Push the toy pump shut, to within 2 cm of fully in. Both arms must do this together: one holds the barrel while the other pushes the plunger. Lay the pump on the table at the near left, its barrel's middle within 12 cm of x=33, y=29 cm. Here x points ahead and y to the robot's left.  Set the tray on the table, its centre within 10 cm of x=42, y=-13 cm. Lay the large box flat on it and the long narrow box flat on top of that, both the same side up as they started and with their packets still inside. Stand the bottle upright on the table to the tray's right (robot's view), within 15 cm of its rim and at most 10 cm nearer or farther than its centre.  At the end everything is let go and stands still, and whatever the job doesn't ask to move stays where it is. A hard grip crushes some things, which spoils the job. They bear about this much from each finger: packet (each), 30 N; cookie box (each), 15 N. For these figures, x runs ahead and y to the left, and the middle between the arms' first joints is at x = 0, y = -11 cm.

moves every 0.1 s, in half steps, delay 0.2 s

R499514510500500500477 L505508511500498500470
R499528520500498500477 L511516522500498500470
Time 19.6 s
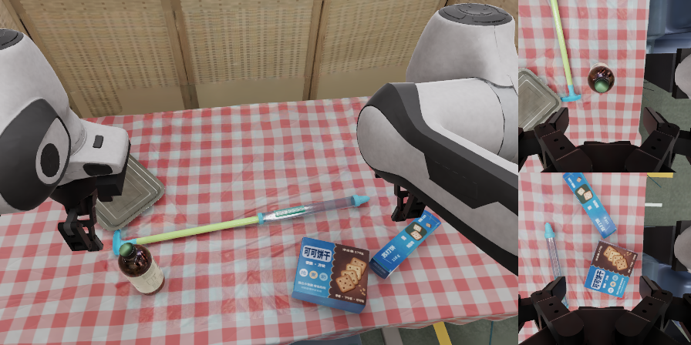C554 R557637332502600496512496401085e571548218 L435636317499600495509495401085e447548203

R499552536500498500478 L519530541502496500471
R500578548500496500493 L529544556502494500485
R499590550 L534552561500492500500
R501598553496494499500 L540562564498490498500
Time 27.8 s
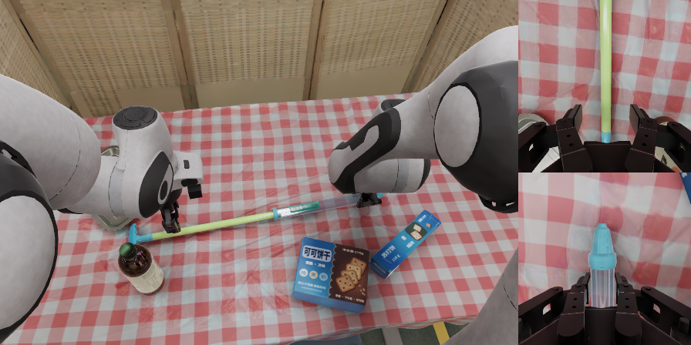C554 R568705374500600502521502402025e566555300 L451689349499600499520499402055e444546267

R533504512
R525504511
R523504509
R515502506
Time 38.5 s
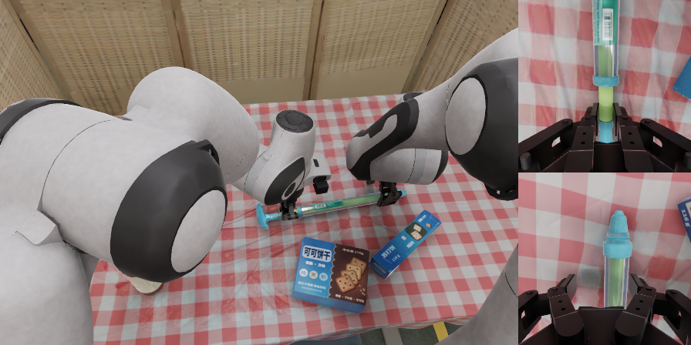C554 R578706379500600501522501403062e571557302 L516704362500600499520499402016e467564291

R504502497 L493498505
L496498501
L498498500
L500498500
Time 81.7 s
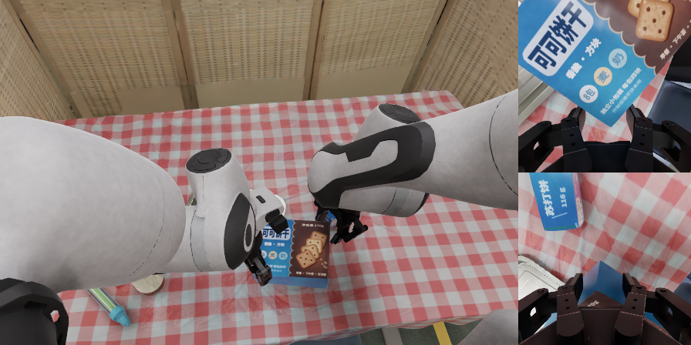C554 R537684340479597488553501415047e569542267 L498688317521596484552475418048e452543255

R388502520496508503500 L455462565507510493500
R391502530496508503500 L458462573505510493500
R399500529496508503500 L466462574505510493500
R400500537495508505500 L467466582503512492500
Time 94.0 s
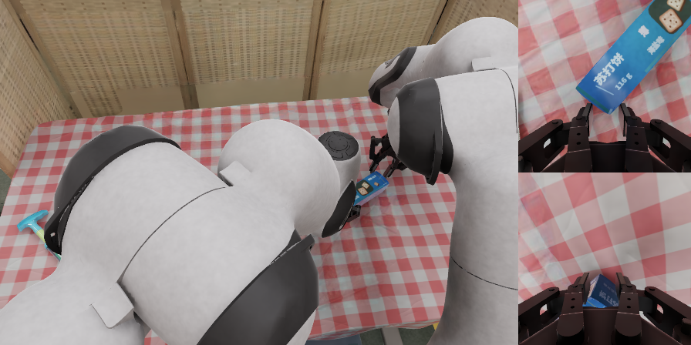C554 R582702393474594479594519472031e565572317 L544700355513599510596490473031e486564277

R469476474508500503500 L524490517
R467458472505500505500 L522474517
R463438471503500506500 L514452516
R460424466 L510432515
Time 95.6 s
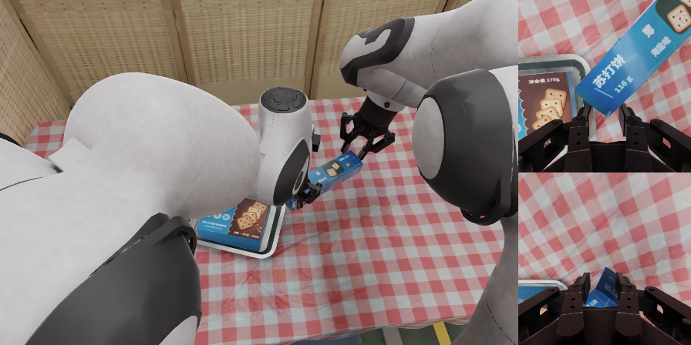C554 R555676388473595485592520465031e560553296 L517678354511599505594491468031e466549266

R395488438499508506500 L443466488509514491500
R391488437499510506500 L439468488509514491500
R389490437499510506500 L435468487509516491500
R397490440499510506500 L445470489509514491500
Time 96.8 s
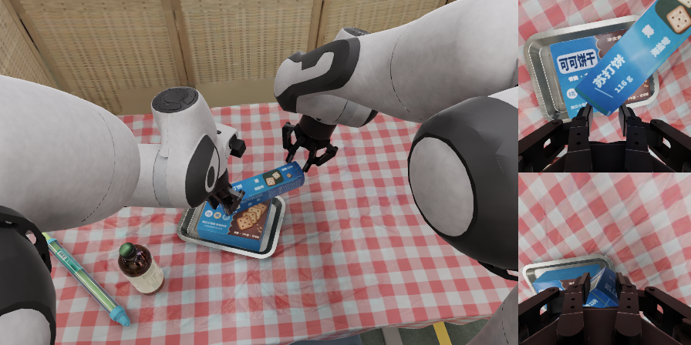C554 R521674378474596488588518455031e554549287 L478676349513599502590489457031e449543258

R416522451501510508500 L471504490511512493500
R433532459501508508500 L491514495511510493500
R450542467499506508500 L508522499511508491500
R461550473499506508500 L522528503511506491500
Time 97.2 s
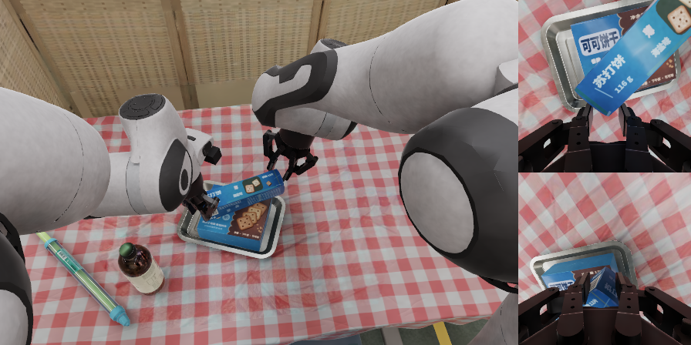C554 R510677374472596489586519452031e552549286 L467679347512599501588490453031e446543257

R465554475499504506500 L526536505509506493500
R467550477501502506500 L527536508509506495500
R468544480501500506500 L529536508508506497500
R484530486501500508500 L518524504508506497500
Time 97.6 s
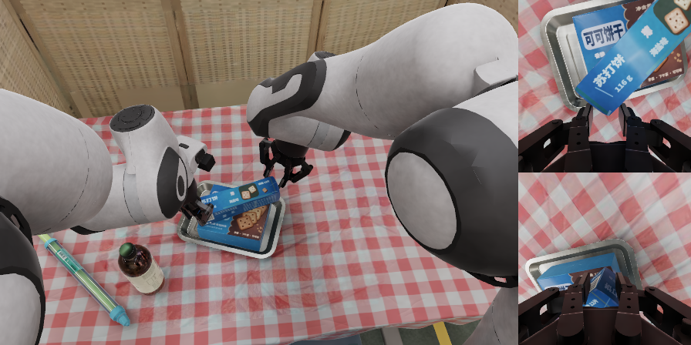C554 R509683372472595489585519450031e550551288 L465683346515599502587488452031e447543259

R497516492501500508500 L508512499508504497500
R499506494501500508500 L506504499506504497500
R503502504503500508500 L501502490506504497500
R507500509503500508500 L496500483506504497500
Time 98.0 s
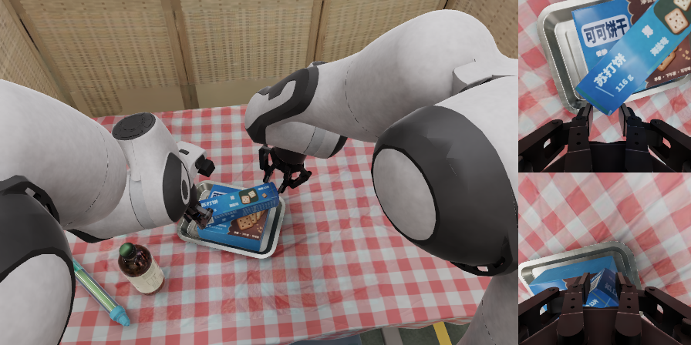C554 R509687372472595488584518450031e549552291 L464686346515599503587489452031e449544262

R510500515503500506500 L493500477506502497500
R512500518501500506500 L490498472506502497500
R510500517501498506500 L488496470506502497500
R510502517501498506500 L486492470507502495500
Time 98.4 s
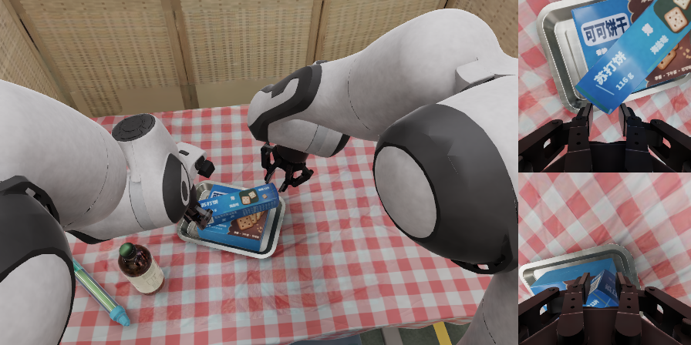C554 R510686373472595489584519449031e549552291 L464687345514599503587489451031e449544262

R512504518 L484490472507504495500
R510508513 L485490474506504497500
R507508509 L489490478506504497500
R503510504 L492492483506504497500
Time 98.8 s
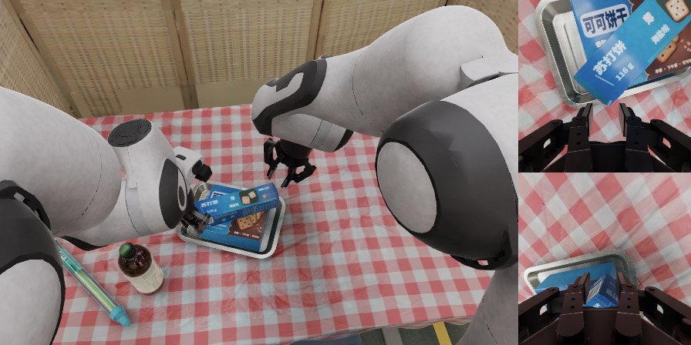C554 R511685375471595490584520449031e550552291 L463687343515599502587488452031e448544261

R502508502 L492492485506504497500
R502508502 L492494487506504499500
R502508502 L492494487506504499500
R502506502 L494494487506504499500
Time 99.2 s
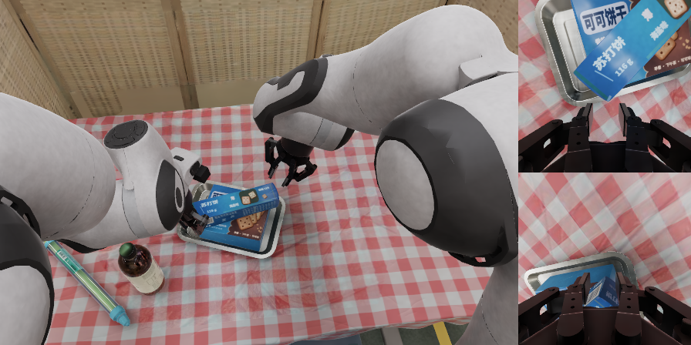C554 R512685376471595490584520449031e550553292 L462686342515599503587488452031e447543259

R500506502 L495494489
R500502500 L499496494
hold
hold
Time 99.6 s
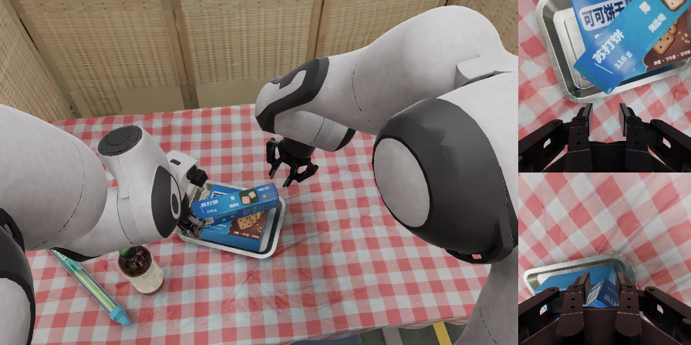C554 R512686376469595489584522450031e550553293 L461686340516599505586489450031e446543257

L501502504
L501504504
L501504504
L501504504
L501504504
L501504504
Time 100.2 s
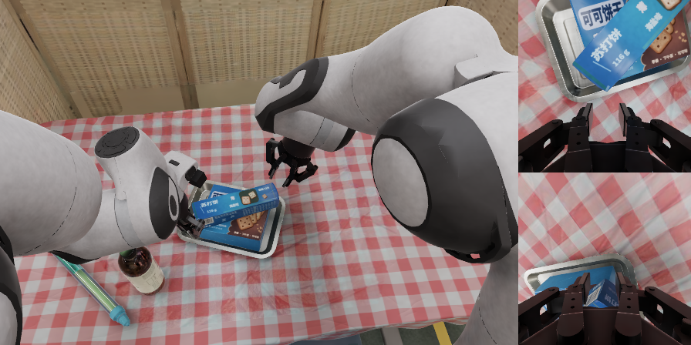C554 R512686376469594489584522450031e549553293 L461685340516599506586489449031e445542256

L501504504
L501504504
R504484499 L501488504
R508468499 L501474504
R536444503 L501438504
R564422504 L502404502
R590424506 L501382494499496496500
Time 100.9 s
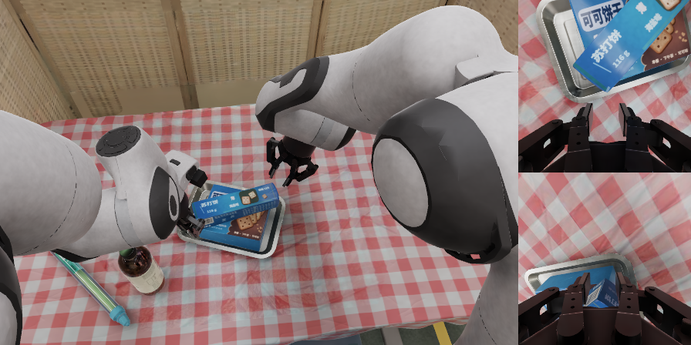C554 R512685377469594489584522450031e550553292 L461685341515599506585490448031e444542255

R604434504 L499374490499494494500
R609450500 L496378483499494496500
R584472493 L496410481
R582482491499496494500 L484426470496496501537
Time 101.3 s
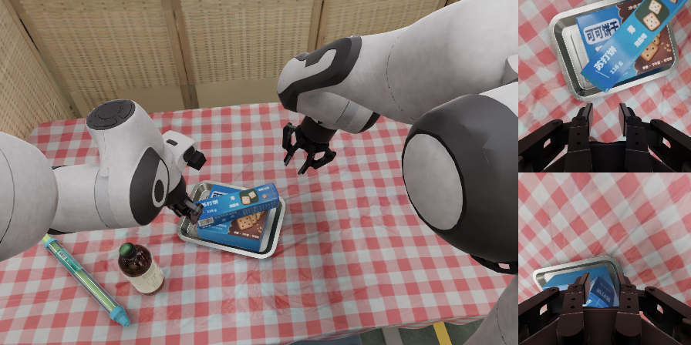C554 R523676380467594490582524449031e555550288 L461671342515599506585490448031e438541246

R584486491499496494500 L469436458495496507537
R594486492499496494500 L458434448493496509537
R580486492501496496500 L464444455495496507526
R583482495501496496500 L457456446495494507514
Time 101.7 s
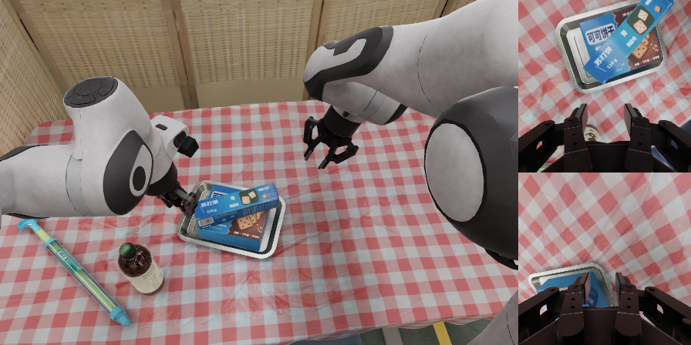C554 R534673381467594490582523448031e558549287 L459661340515599505585490448048e434541235

R589482496501496496500 L446470436494494511500
R597482497499496494500 L436480423494494513500
R579484498499496494500 L451488431494494511500
R583484499499496494500 L453488431497496510500
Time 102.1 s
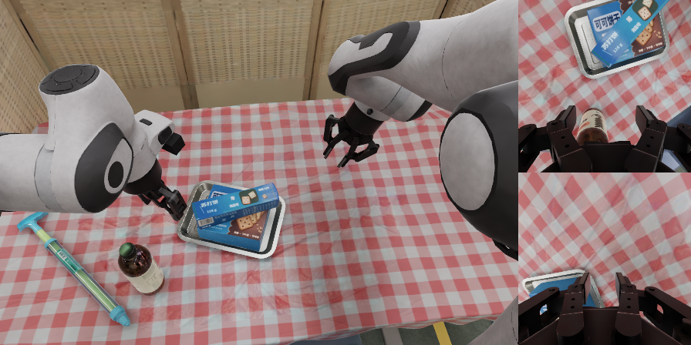C554 R546672381467594490582524449031e561548287 L453655335510599503586493449068e432542226

R587484501499496494500 L453490429496496512500
R596486503499496496500 L447490426496496512500
R581488501499496496500 L460490438497494510500
R586492503499496494500 L467490447497494508500
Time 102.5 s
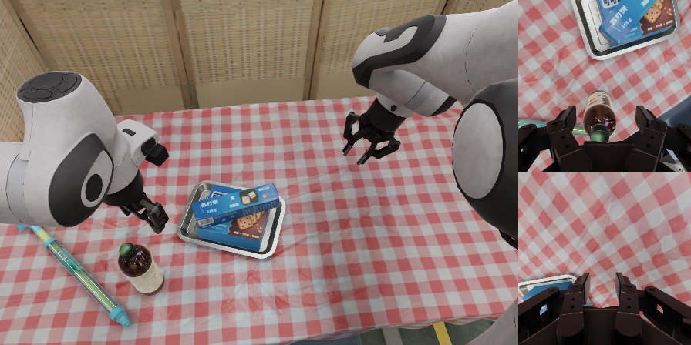C554 R557670382467594490582524449031e564548287 L445654328505600501586496449068e431544218

R590494504499496494500 L474492454499496508500
R598496505497496494500 L475494456499496508500
R582500505497496494500 L481496461499496506500
R582502507497496494500 L486496468497496506500
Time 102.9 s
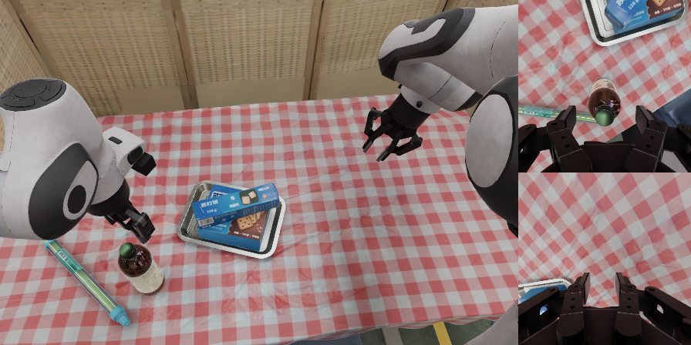C554 R569667383466594491582525449031e567548287 L440653323502600500586498449068e431545212

R574506506495496491500 L491496473497496504500
R570506505495496491500 L493498477
R564506504495496491500 L493498479
R556506503495496493500 L493498479
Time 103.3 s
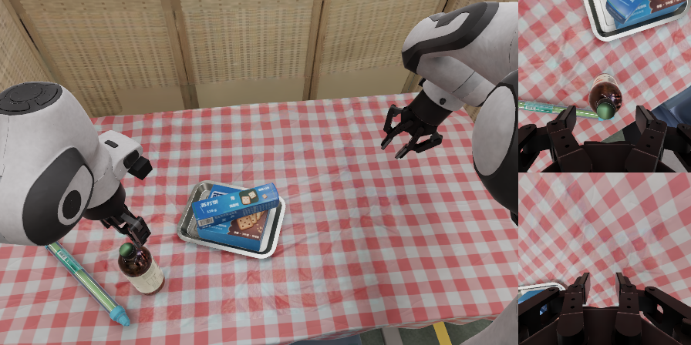C554 R579666384466594492582525449031e569549289 L439652321501600500586499449068e431546210

R546508502495496493500 L494498481
R542508500495496493500 L498496486
R538508499495496493500 L499498492
R538506499495496493500
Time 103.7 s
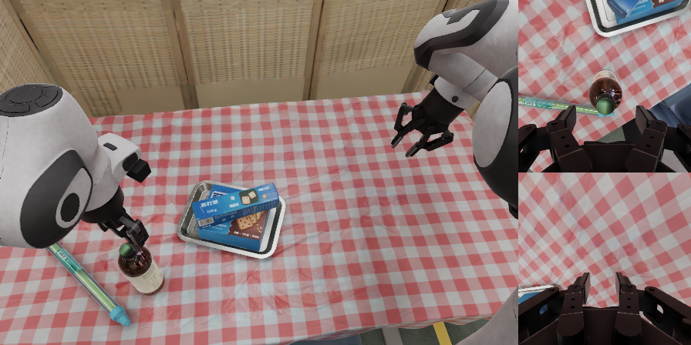C554 R584666385466594492582525449031e570550290 L438652319500600499587499450068e431547208

R540506499495496493500
R540506499495496493500
R539508497495496493500
R533508496495496493500
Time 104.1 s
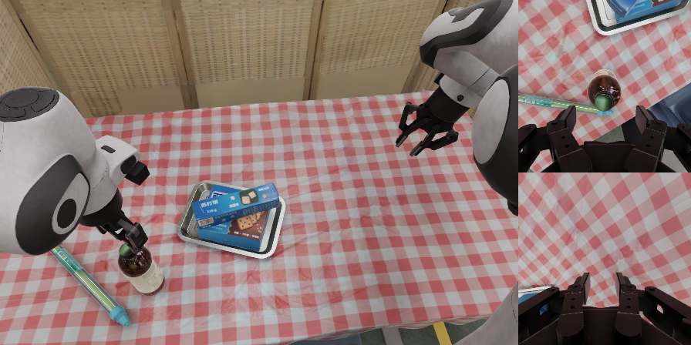C554 R587665385466594492582525449031e570550291 L438652318500600499587500451068e431548206

R527508495495496493500
R523508495495496493500
R521508495495496493500
R521508495495496493500
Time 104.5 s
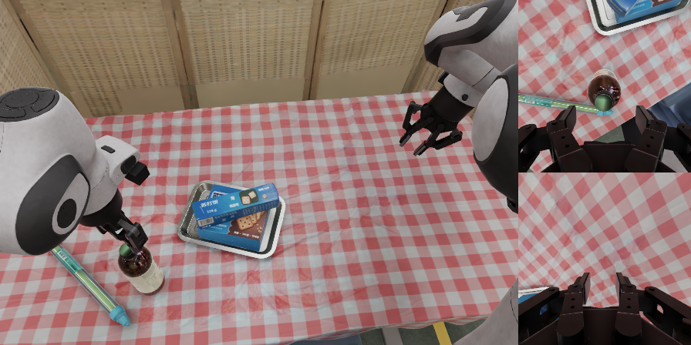C554 R589665386466594492582525449031e571551292 L438652318500600499587500451068e431548206

R517508496497498494500
R510506499
R502504500
hold
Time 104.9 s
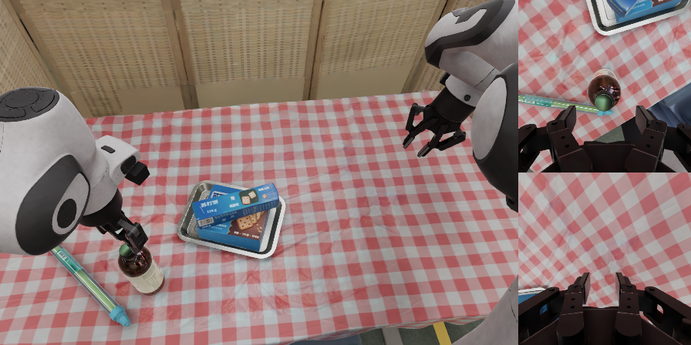C554 R591666385469594490584522450031e571551292 L438652318500600499587500451068e431548206

hold
hold
L501498504
L501498504
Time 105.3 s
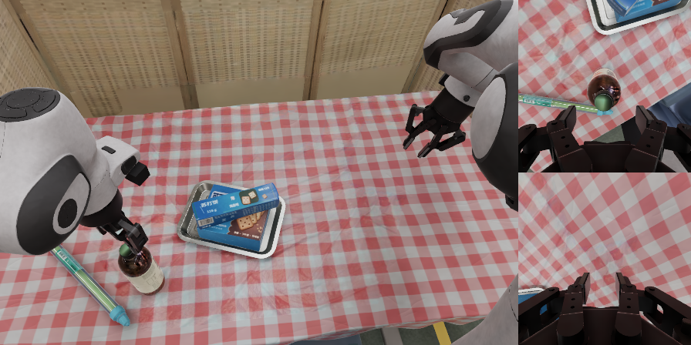C554 R591667385469594489584522451031e571551293 L438652318500600499587499451068e431548206

L501496506
L501496504
L501498504
hold
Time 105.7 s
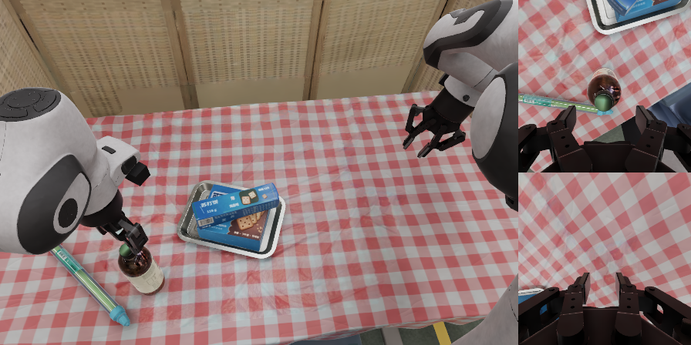C554 R591667385469595489584522450031e571551293 L438652318500600499587499451068e431547207

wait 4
L502514498
L502530498
L503550496
L503568492
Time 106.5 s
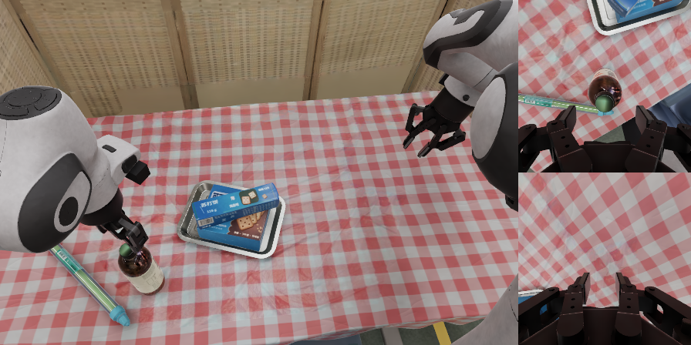C554 R591667385469595490584521450031e571551293 L438653319500600499587500451068e431547208

L501570490
L499564490
L495544489
L493526491
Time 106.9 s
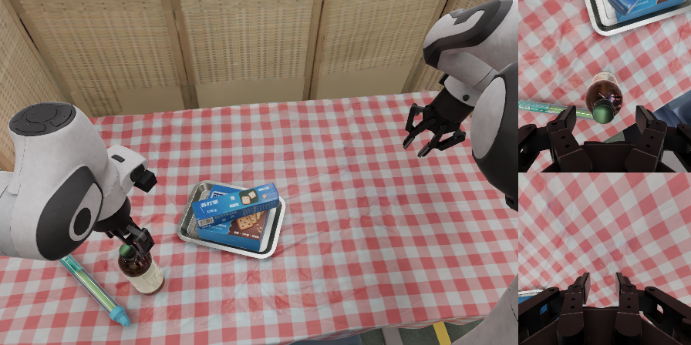C554 R591667385469595490584521450031e571551293 L439660319500600499587500450068e432545212

L493512491
L493506491
L493504491
L493504491
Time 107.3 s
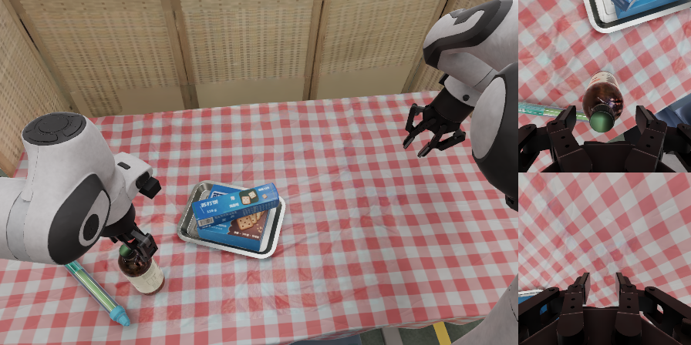C554 R591667385469595490584521450031e571551293 L439664319499600498587500450068e433544216

L493504491504498499460
L497502492502500498460
L499498494502500498460
L501494496502500500460
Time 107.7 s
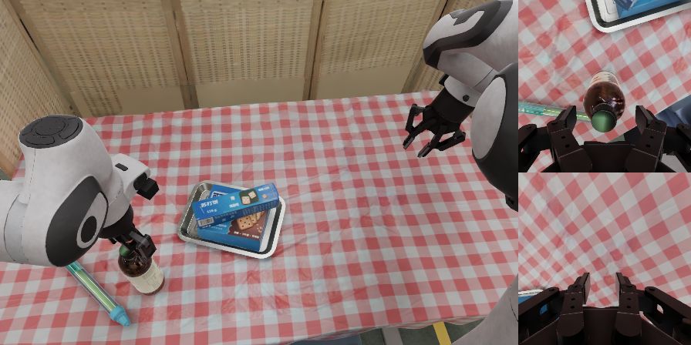C554 R591667385469595489584521450031e571551293 L438665319500600498587499451061e432544216

L502492498502500500461
L502494498502500500472
L502494500502500500473
L502494500502500500473
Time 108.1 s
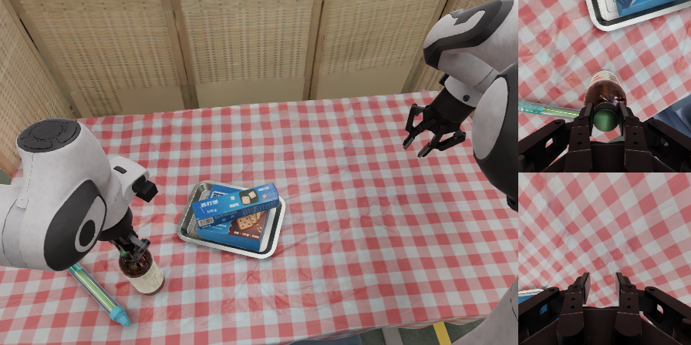C554 R591666385469595490584522450031e571551292 L438665318500600499587499451027e432544215

L500494502
L499494504
L499494506
L499494506
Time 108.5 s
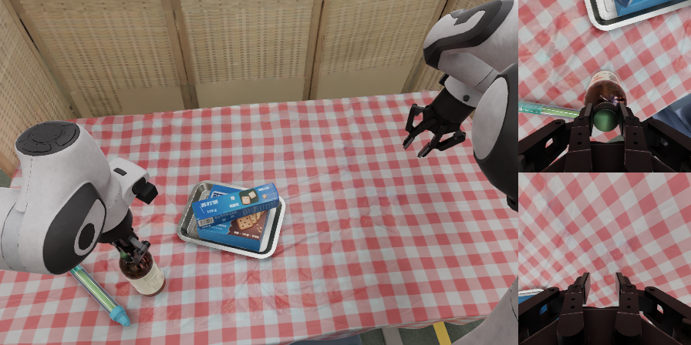C554 R591666385469595490584522450031e571551292 L439665317500600499587499451027e432545214

L501478506
L501460506
L507436505
L512418504
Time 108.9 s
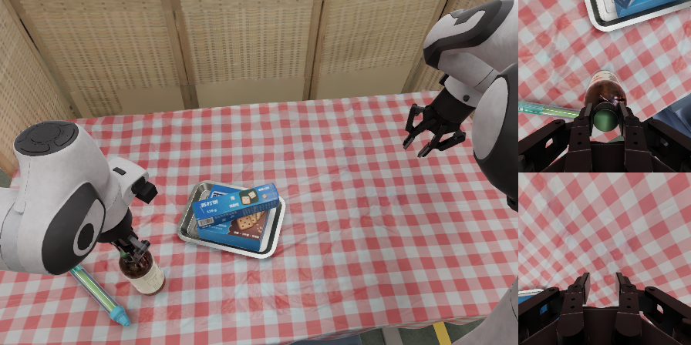C554 R591666385469595490584522450031e571551292 L439664318500600500587500451027e432545213

L536396505
L559382508
L586400509
L605422512495500495490
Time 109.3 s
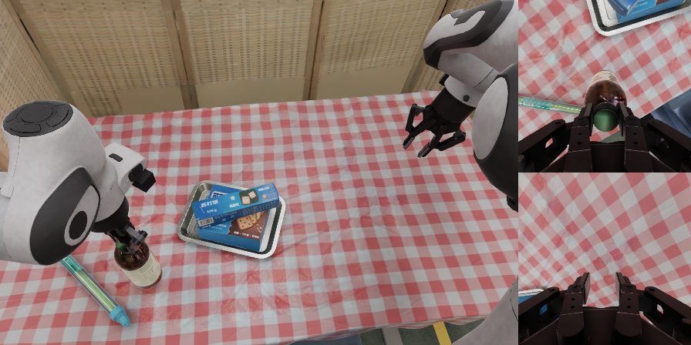C554 R591666385469595490584522450031e571551292 L439654319498600501587502451027e432547207

L616448511493502493490
L592472506491502493490
L594486508491502493490
L597494513489500494490
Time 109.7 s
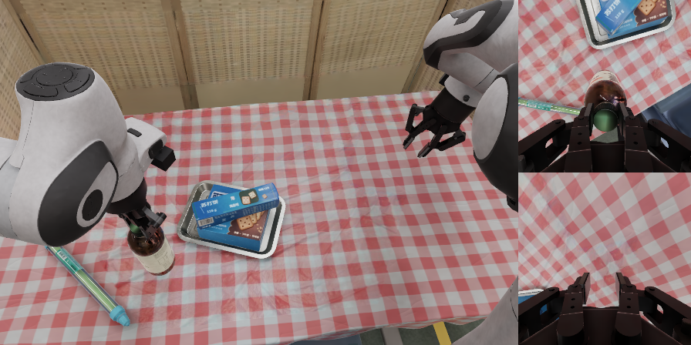C554 R591666385469595490584522450031e571551292 L451642320497600504587504451027e431549203

L611496517489500494490
L596498519489500494490
L602500525489502494490
L607502530489502494490
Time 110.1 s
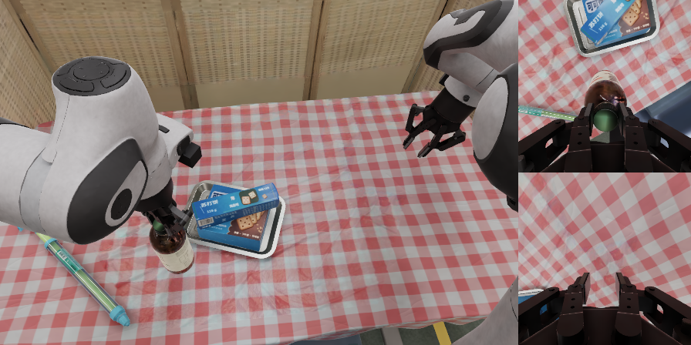C554 R591666385469595490584522450031e571551292 L461640320498600504587504451027e431548205

L619504534491500495490
L603504532491500495490
L606506534491500495490
L610506537491500495490
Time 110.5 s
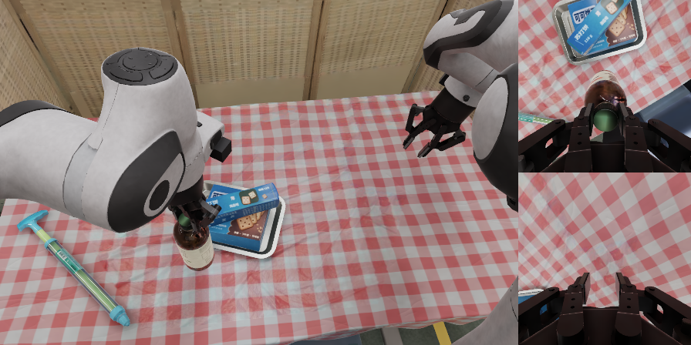C554 R591666385469595490584522450031e571551292 L472640322497600503587504451027e433545211

L618506542491500493490
L602508536491502493490
L606510538491502493490
L609510543491500495490
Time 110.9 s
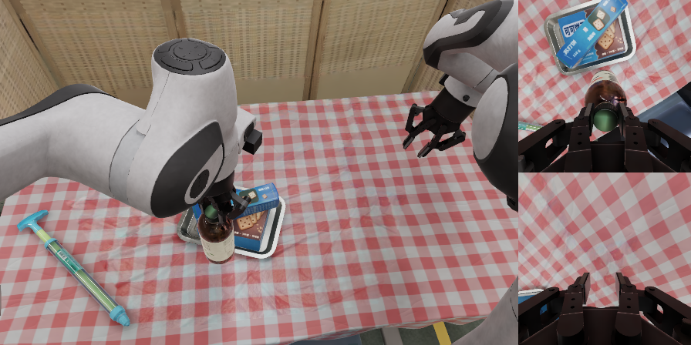C554 R591666385469595490584522450031e571551292 L482639326497600503587504451027e437543218

L619510546491500495490
L604510538491500493490
L607512542491500493490
L609512547489500492490
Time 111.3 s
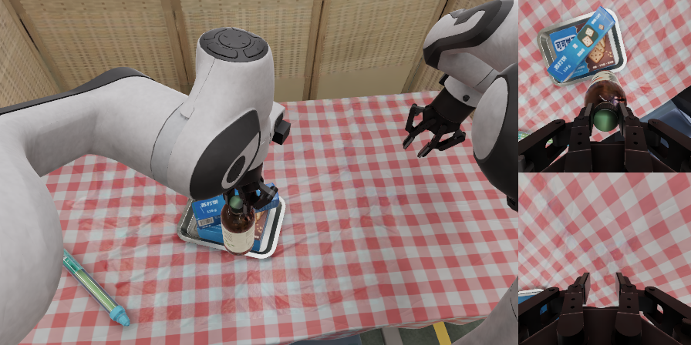C554 R591666385469595490584522450031e571551292 L493639331497600504587505451027e441541227

L614512553489500492490
L599512543489500494490
L603514546489500494490
L604516550491500495490
